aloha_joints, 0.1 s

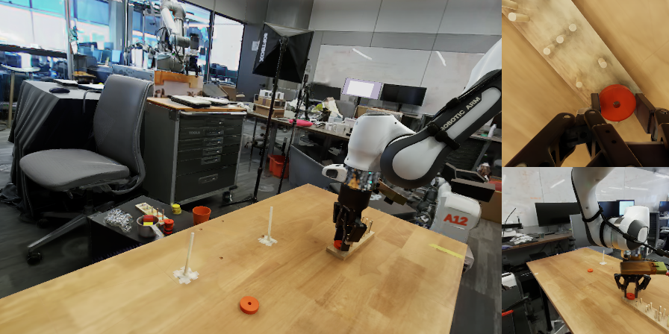R joints -34 41 26 -115 -33 149 -35, 585 -70 33, -1 0 -100, -77 64 0, 36. Camera 355 609 419, 62 -72 -31, -72 -68 14
[-0.588, 0.718, 0.447, -2.002, -0.570, 2.593, -0.618, 0.43]

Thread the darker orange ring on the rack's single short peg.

[-0.586, 0.725, 0.444, -1.997, -0.581, 2.597, -0.605, 0.01]
